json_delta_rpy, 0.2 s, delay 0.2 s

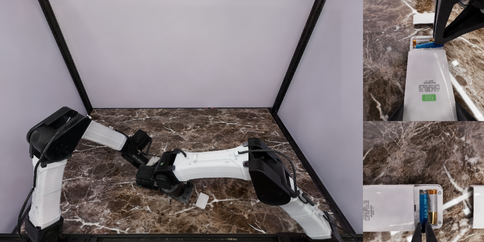R 171 7 37, 34 -17 -93, -45 -89 1, 4. L 232 83 19, -36 -75 -55, -90 44 0, 54. Camera -173 2 678, 76 1 -65, 0 -100 0

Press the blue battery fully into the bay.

{"right": {"position": {"x": -0.6, "y": 0.0, "z": 0.0}, "rotation": {"roll": 0.1, "pitch": 0.2, "yaw": 0.1}}, "left": {"grip": 0.44}}
